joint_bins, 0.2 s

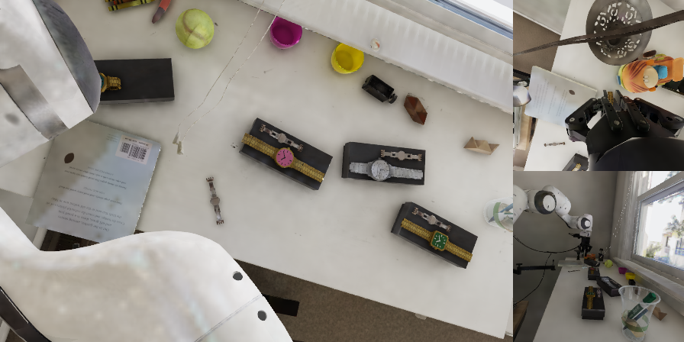R joints 35 31 10 -78 -4 110 118, 522 489 61, -2 3 -100, 95 31 -1, 25. Camera 388 282 709, 11 -19 -98, 19 -96 21

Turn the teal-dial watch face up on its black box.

128 128 128 127 128 130 128 73
